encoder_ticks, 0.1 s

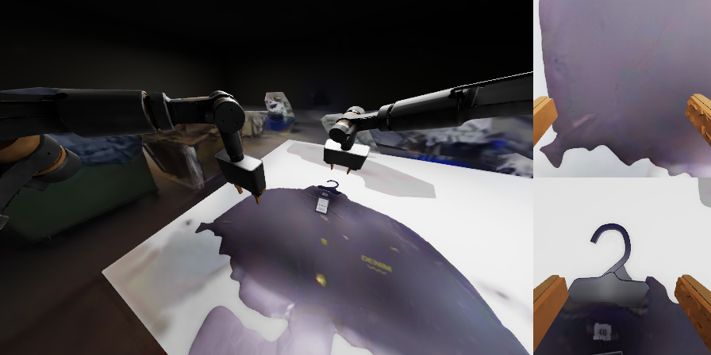R joints 40 88 127 52 112 -58 -105, 749 -324 123, 44 -27 -86, -54 -84 -1, 58. L joints -51 94 15 -68 -121 78 -30, 566 55 128, 17 -13 -98, -61 -79 0, 72. Base. Camera 183 1 437, 85 -1 -53, -1 -100 1
2500,3049,3490,2637,3318,1388,857,58,1465,3116,2215,1271,669,2934,1706,72,0,0,2048

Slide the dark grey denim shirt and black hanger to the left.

done
